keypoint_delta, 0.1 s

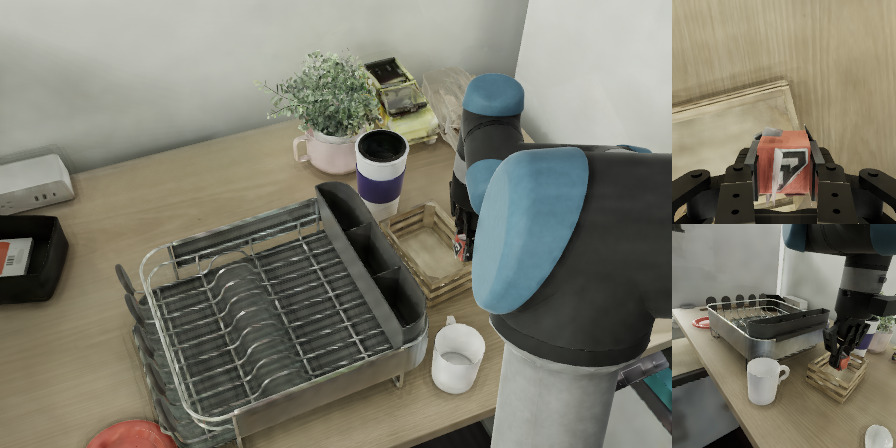R 205 866 768, 1 100 1, 27 0 -96, 27. Camera 972, 0 73 68, 100 0 0

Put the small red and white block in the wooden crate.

R454511548503500471497500526
